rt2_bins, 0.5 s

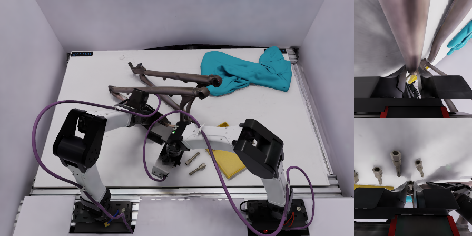R 241 46 34, 20 12 -97, 39 90 19, 17. L 339 89 29, 36 -44 -82, 66 -51 56, 30. Camera -176 24 953, 51 1 -86, 0 -100 -2

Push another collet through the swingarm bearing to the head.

0 128 128 127 128 128 128 255 128 128 128 128 128 128 255
